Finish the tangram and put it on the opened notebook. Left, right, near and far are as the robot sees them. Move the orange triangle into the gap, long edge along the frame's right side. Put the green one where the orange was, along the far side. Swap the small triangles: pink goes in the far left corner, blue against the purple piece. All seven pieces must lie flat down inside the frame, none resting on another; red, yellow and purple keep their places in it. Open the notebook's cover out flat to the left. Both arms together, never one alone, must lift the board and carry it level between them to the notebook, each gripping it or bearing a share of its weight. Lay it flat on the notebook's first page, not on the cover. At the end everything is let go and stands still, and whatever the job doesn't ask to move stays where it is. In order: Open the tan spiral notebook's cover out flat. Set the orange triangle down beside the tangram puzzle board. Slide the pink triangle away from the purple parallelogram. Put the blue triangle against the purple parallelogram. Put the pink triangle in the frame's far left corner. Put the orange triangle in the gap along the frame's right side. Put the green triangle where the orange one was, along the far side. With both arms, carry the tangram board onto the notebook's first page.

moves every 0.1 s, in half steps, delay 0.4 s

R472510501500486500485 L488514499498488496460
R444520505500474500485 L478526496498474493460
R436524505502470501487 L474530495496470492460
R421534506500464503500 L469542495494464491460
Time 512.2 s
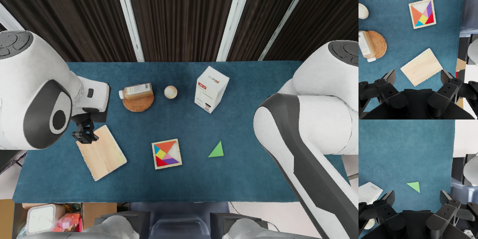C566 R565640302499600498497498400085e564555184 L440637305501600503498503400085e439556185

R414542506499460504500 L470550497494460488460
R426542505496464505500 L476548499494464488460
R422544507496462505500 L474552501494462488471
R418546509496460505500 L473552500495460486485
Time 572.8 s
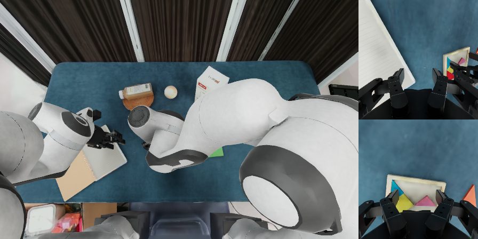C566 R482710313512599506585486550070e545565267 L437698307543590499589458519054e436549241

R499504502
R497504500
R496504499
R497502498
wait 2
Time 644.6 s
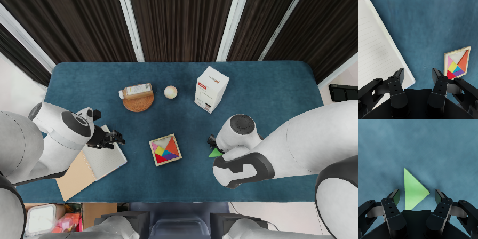C566 R545712303499600500578501437062e566554252 L437698307543590499589458519054e436549241

hold
R504496501
R504496501
R504498501
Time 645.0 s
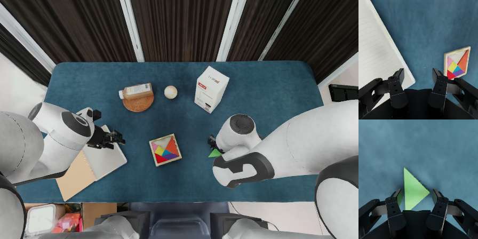C566 R545712303500600500578500438057e566554252 L437698307543590499589458519054e436549241

R504498501
R503498500
R503498500
R503498500
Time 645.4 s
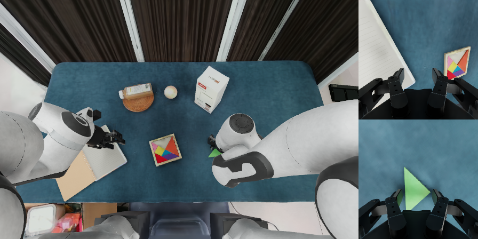C566 R545712303499600499577500437057e566554252 L437698307543590499589458519054e436549241

R503498500
R503498500
R503498500
R503498500
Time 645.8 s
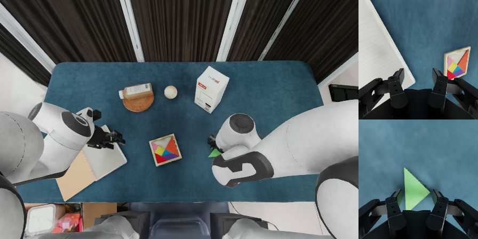C566 R545712303499600499578500437057e566554252 L437698307543590499589458519054e436549241

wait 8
R500500497500500500478
R498500499500500500478
R500500500502500501480
R498500499500500500490
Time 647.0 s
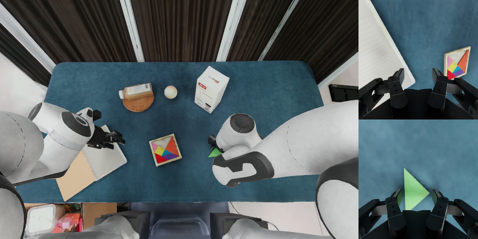C566 R545712303500600499578500437057e566553252 L437698307543590499589458519054e436549241

R498500499500500500490
R497500500502500501490
hold
hold
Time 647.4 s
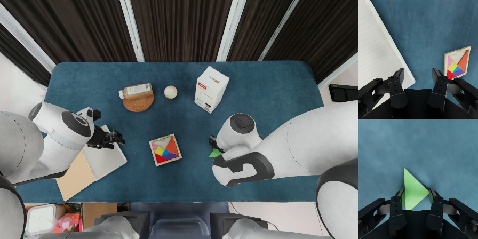C566 R545712303500600499578500437045e566553251 L437698307543590499589458519054e436549241

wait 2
R498476503
R499452504
R471436509500510497490
R451428509498520493490
R428444509494524491490
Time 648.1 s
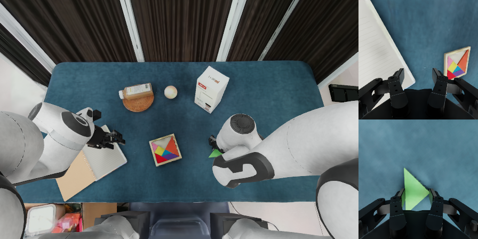C566 R545712303499600499578500437045e565553250 L437698307543590499589458519054e436549241

R412464514493526492490
R410484518492524494490
R403498520491524496490
R402506522490524497490
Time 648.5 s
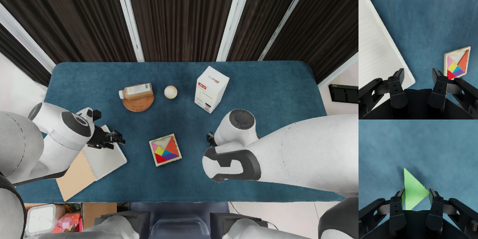C566 R541705304499600500574501433045e561550243 L437698307543590499589458519054e436549241

R402512522488524499490
R396516522487524500490
R393518523486524499490
R401520523487524498490
